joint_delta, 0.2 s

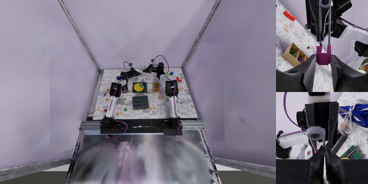R joints 10 142 111 32 -64 57, 554 -39 192, 27 96 2, 55 -14 -82, 2. L joints -14 160 121 77 63 -92, 531 1 175, 13 -95 28, -57 16 81, 24. Camera -169 10 958, 50 2 -86, 0 -100 -2

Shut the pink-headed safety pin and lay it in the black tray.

R500503499494499500498 L500502497496499500476
